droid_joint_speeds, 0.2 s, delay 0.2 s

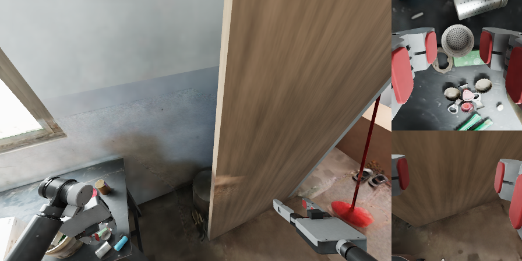R joints -143 86 -121 134 -49 -43 -145, 382 -408 158, 74 0 -67, 1 -100 1, 106. L joints -91 -98 105 -99 7 104 134, 299 407 28, -3 -1 -100, -51 86 1, 58. Torso joints 265. Base. Camera 78 2 892, 72 0 -70, 0 -100 0

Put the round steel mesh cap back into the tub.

[0.00, 0.00, 0.00, 0.00, 0.00, 0.00, 0.00, 0.00, 0.04, 0.00, 0.00, 0.09, 0.00, -0.13, -0.01, 0.45, 0.000, 0.000, 0.000, 0.00]
